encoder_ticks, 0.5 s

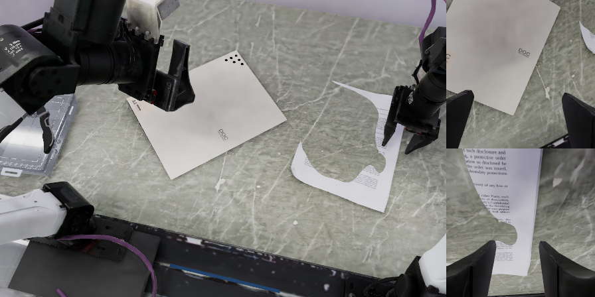R joints 2 114 80 -55 1 12, 334 -291 44, 1 -1 -100, -18 -98 1, 46. L joints -27 53 57 -42 4 -10, 233 166 240, 66 -41 -63, -39 -90 18, 90. Camera -111 -5 712, 46 10 -88, 22 -97 0
2066,3350,2962,1418,2059,2184,46,1740,2654,2692,1566,2090,1932,90

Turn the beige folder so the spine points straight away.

2048,3371,2990,1394,2053,2166,46,1740,2654,2692,1566,2090,1932,90
